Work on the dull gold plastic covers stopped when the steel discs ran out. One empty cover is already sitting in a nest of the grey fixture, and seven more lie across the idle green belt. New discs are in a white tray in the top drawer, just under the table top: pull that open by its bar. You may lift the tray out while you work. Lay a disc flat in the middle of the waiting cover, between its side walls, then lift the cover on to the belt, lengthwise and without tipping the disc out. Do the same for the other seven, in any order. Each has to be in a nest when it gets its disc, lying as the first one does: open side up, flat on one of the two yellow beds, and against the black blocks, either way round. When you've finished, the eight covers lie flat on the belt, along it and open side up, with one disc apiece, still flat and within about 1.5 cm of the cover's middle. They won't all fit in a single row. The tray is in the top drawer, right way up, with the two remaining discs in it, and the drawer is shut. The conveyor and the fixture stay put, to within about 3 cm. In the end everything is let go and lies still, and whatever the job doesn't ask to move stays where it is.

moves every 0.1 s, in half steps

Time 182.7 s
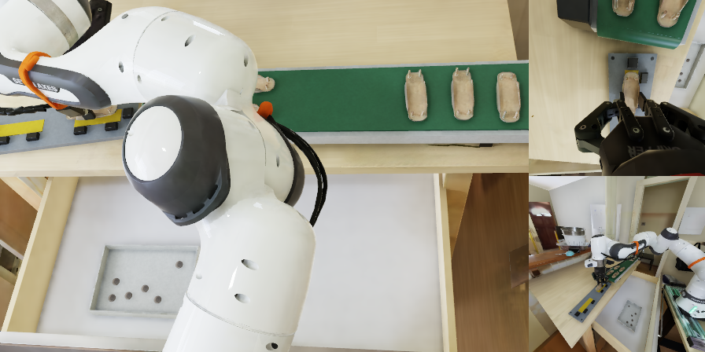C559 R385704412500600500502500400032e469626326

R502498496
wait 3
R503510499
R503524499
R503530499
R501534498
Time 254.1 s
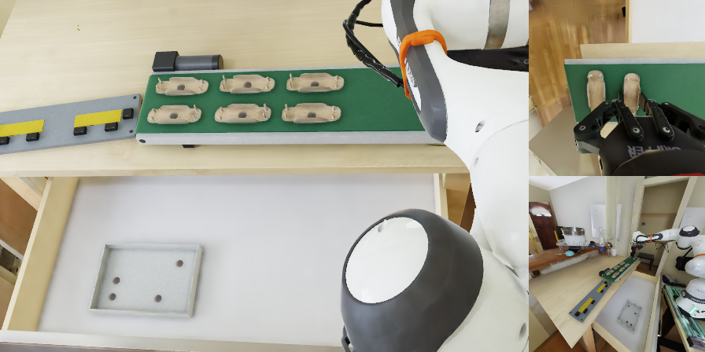C559 R549701395500600500401500514034e520618280

R499500502503500499480
R500500500500500500483
R501500498500500500483
R501500498500500500483
hold
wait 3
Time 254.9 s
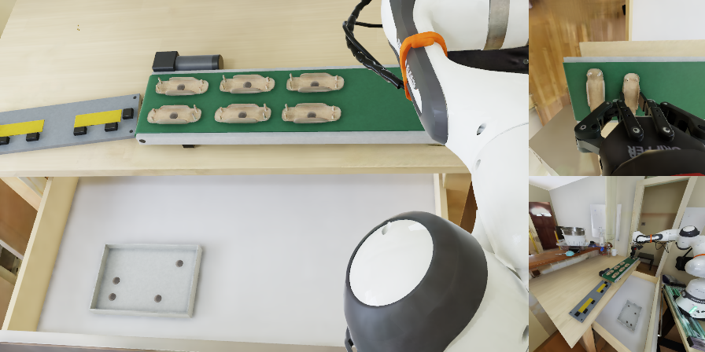C559 R549701396500600500401500513033e520618280

R500480496
R500458496
R488426497500496500490
R478400496497494501490
R427410496494478499490
R378428499494462499490
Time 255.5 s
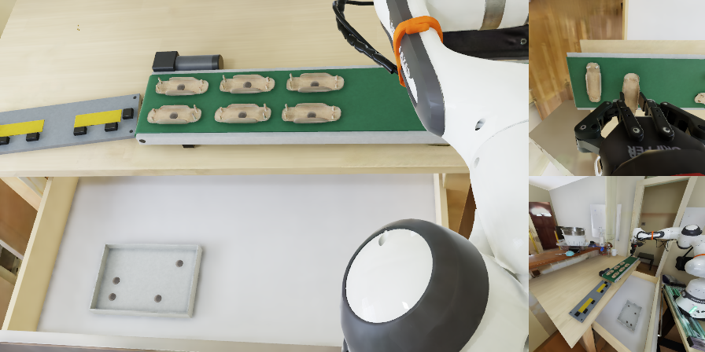C559 R543690398499600504400499509033e519616278

R334456500492446498490
R311480496492438498490
R306492493490436497490
R308498494493436497490
R312498499494434495490
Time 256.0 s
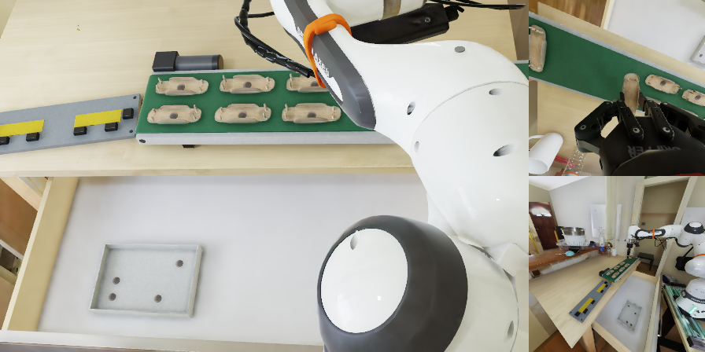C559 R506686401498600502404499474033e516612281

R315498502495434496490
R317496508498434495490
R319496511498434495490
R321496516498434495490
R322496519500434496490
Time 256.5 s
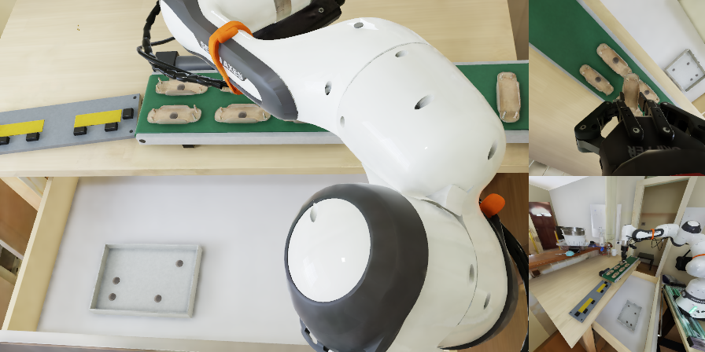C559 R468687403497600500421498438033e510611290

R323496522501432494490
R322496524501432494490
R322496525500434496490
R322498530500434496490
R322498534499434497490
